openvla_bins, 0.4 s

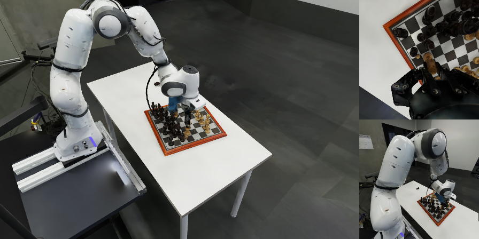R 45 22 1296, 0 72 69, 10 -69 72, 27. Camera 1013, 0 -72 -69

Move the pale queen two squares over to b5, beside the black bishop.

128 128 128 128 128 128 142
